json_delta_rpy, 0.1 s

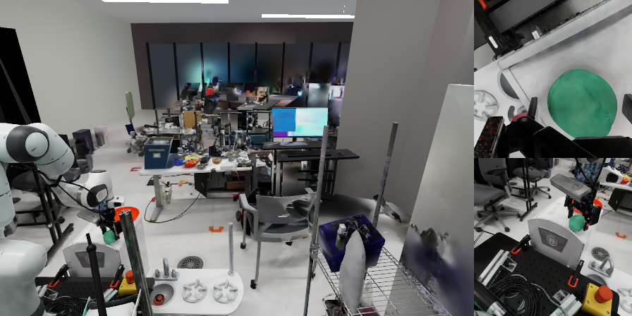R 451 -40 25, -1 0 -100, 42 91 -1, 88. Camera -531 -693 799, 94 4 -34, 5 -100 0

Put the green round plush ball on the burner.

{"arm": {"position": {"x": -0.2, "y": -0.1, "z": -0.3}, "rotation": {"roll": -0.1, "pitch": -0.1, "yaw": 0.0}, "grip": 0.55}}
